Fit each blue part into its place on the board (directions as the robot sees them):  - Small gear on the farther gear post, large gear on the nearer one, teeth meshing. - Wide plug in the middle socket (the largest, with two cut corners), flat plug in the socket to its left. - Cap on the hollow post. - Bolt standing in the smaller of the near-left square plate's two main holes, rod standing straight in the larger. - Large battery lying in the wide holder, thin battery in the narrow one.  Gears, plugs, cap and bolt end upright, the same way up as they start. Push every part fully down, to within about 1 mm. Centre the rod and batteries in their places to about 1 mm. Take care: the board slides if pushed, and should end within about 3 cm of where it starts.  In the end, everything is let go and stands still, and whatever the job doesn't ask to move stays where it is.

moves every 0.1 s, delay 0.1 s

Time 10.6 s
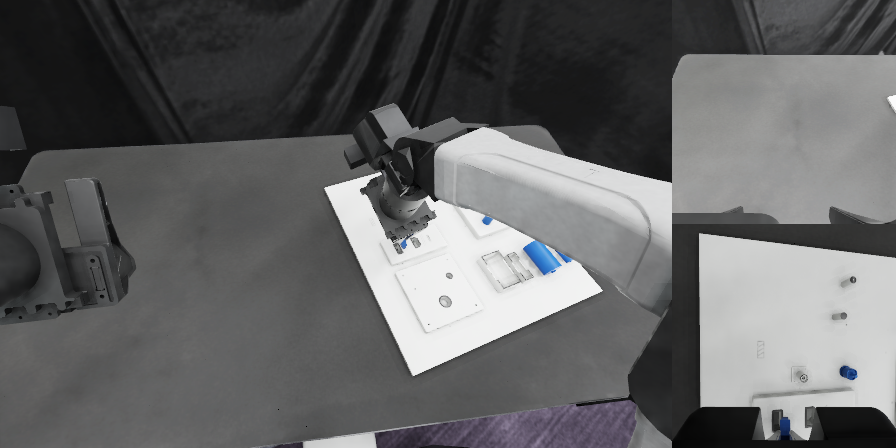C557 R534624324508593536591478536007 L442577287490569572599499515074

R498499500
R498499500
R498499500
R498499500
R498499499
R499500498
R499501498
R499501498
R499501498
R498505496498499501493
R496509495496498501493
R497510495496499501493
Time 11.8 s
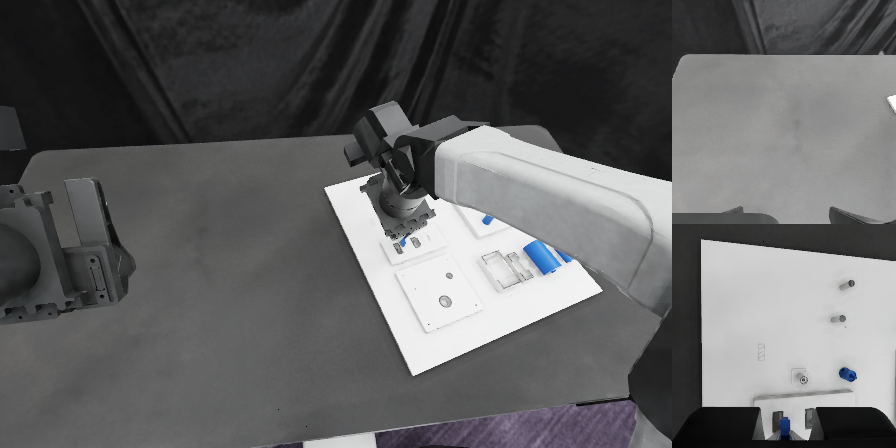C557 R533624324508593537591478535007 L442577287490569572599499515074

R498511496496499500493
R499512496497499500493
R499512497497499499493
R500512497497499499493
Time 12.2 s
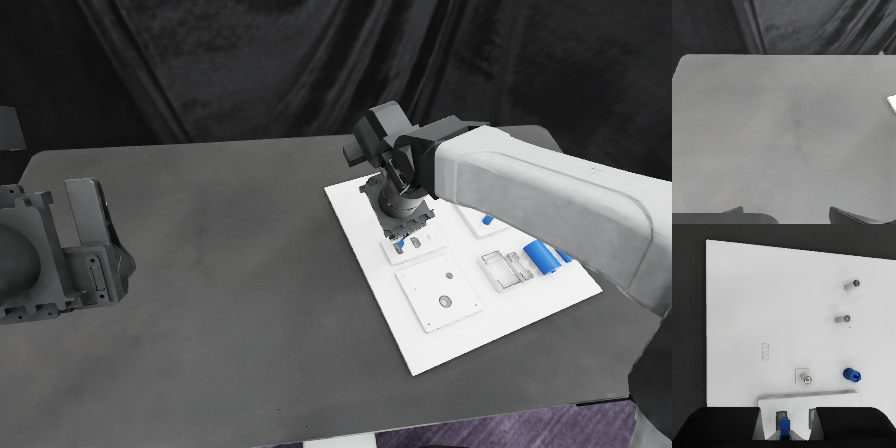C557 R532624324506593536591480536007 L442577287490569572599499515074

R500512497497499499493
R500512497497499499493
R500512497497499499493
R501512497497499498493
R501512497497499498493
R501512497497499498493
R501510498
R501506498
hold
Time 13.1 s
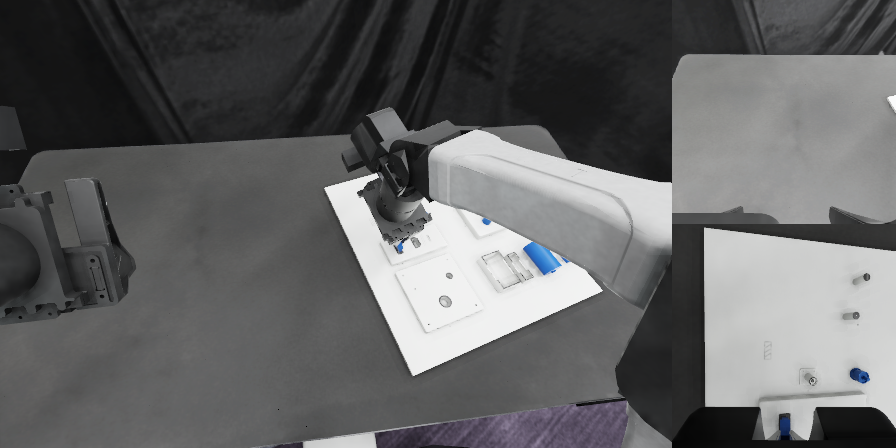C557 R532627323507594534591480537007 L442577287490569572599499515074

hold
hold
R499501501501500501493
R498501504
R498501504
R498501504
R498501504
R498501504
R499502502
R500502500500500500493
R500502500
R500502500
R500502500
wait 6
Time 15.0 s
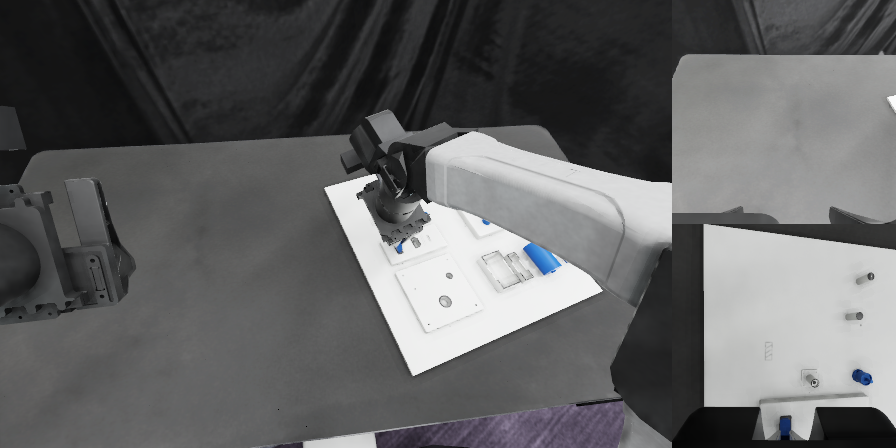C557 R532628323507594533591480537007 L442577287490569572599499515074

hold
R501502500501500505493
R502503500502501509493
R502502500503501513493
R501503499502500516493
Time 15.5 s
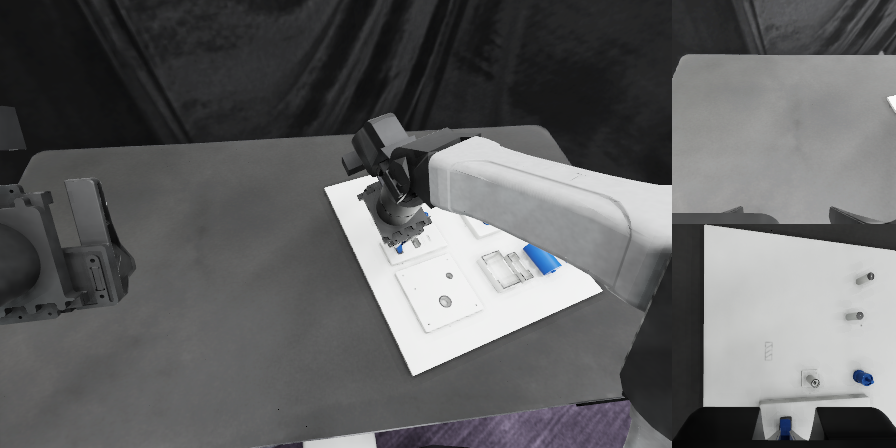C557 R533628323505593536591481537007 L442577287490569572599499515074

R501503499502500518493
R501504499502500518493
R500501499501499513493
R499500500500499508493
